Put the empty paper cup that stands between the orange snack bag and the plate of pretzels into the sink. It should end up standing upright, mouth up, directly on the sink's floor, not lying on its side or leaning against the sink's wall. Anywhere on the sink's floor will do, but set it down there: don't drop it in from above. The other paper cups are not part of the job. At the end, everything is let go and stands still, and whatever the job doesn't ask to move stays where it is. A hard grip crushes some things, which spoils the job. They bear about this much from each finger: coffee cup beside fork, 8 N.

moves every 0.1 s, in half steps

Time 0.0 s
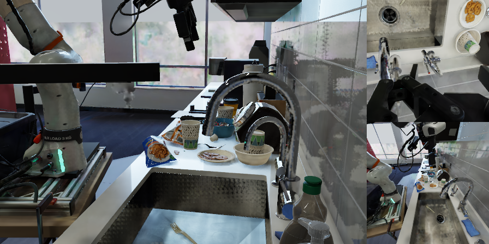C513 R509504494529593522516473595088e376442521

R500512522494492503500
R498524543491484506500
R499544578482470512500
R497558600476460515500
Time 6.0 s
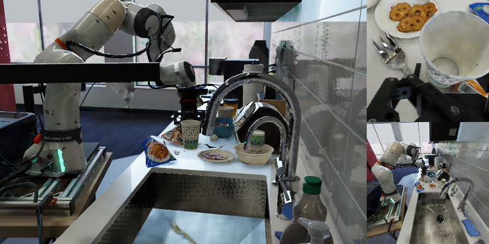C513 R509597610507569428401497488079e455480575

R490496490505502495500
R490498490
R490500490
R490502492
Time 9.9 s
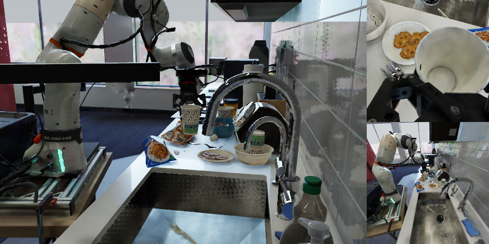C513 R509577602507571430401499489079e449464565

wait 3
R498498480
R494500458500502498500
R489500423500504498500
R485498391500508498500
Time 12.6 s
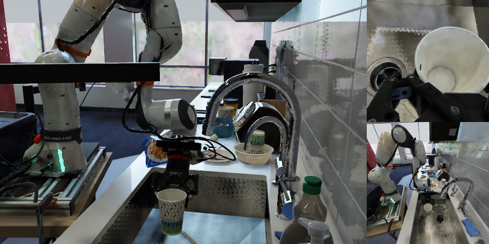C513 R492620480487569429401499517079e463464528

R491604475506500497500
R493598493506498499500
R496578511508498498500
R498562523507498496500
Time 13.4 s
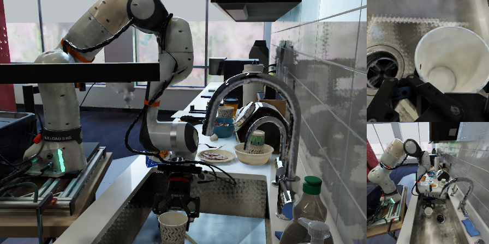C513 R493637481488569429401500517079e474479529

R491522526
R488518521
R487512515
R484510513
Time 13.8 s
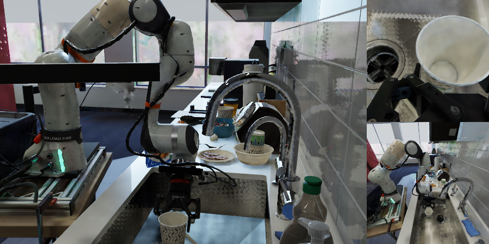C513 R494639482488569429401500516079e474480530

R484508513
R484506513
R484506513
R484506513
R484504511
R485504509
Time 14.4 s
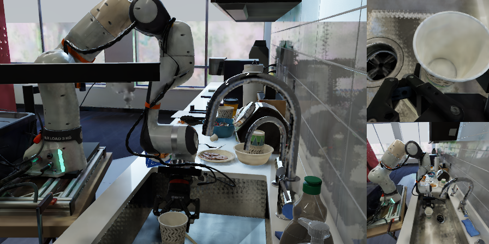C513 R493640483488570429401500516079e475481530

R489500504
R494498501
hold
R502496498
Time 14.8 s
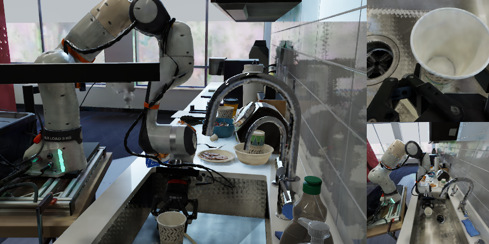C513 R492640484488571430401499517079e475481530

R504494497
R504494497
R504494497
R502494498
R502496498
R500496498
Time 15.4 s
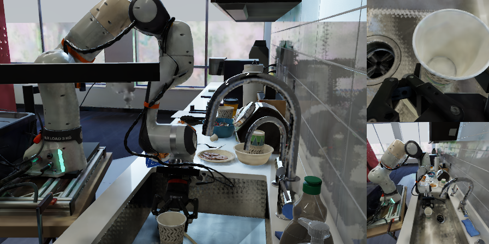C513 R492640484488571430401500516079e474480530

hold
hold
hold
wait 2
R502492510500500500508
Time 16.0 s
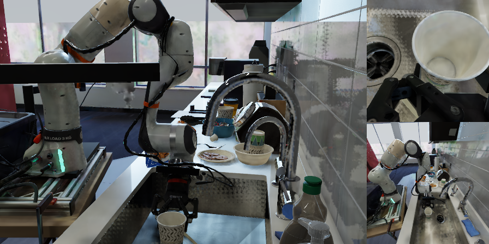C513 R492639484488571430401500517081e474479529

R503482518500500500508
R507464535500500500506
R508450551
R508428572
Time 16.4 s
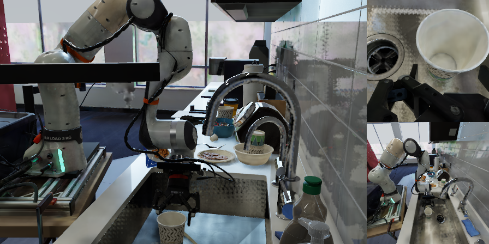C513 R494636488489572432401501517088e472476530

R508412582
R506394584495500505500
R504384581495500505500
R498382562495500505500
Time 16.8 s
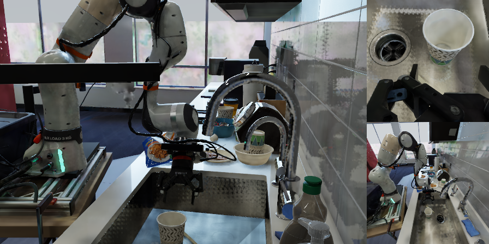C513 R497624500490572431401502516088e464466533

R493382546497502507500
R487394529497502507500
R485404519497502507500
R484420513497502507500
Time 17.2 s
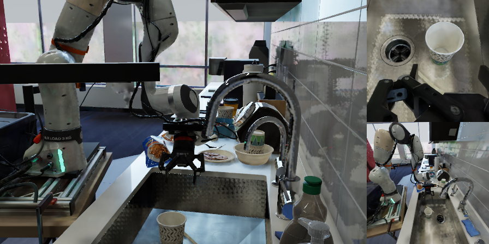C513 R498610504491572431401503517088e455456533

R482432514497502507500
R484454513497502507500
R484472511498500509500
R486486511498500509500
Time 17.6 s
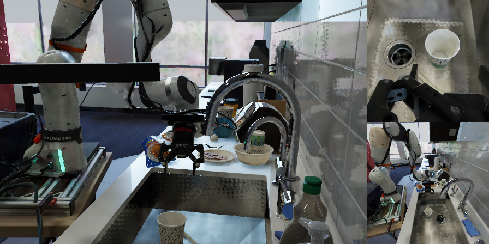C513 R497603504491572431401503516088e449452533

R487492509498502509500
R489494508497502507500
R490494510499502506500
R494494509
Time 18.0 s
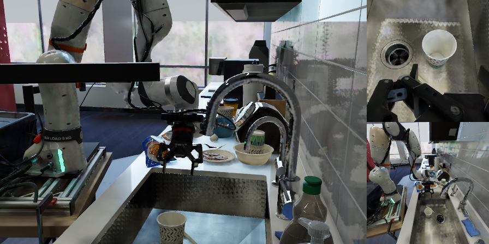C513 R496603505489571431401501517088e449452533

R497494507
R501496504
R504498499
hold
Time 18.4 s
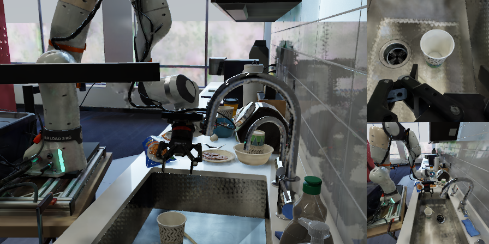C513 R495602506488571431401500517088e448452534

hold
hold
hold
hold
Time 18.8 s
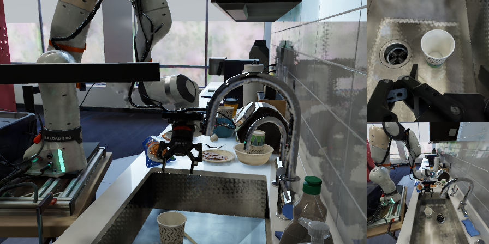C513 R496602506488571431401500517088e448452534

hold
hold
hold
hold
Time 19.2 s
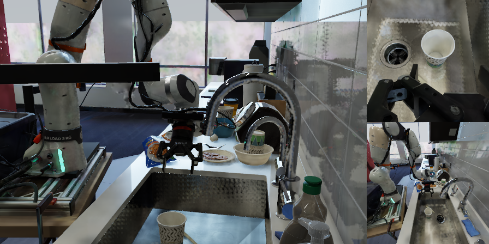C513 R496602506488571431401500517088e448452533

hold
hold
hold
hold
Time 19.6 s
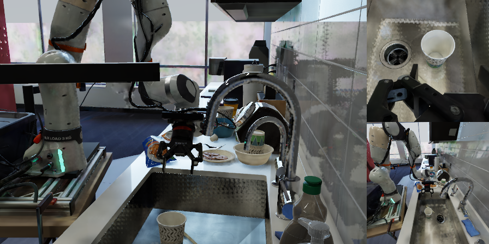C513 R496602505488571431401500517088e448452533

done
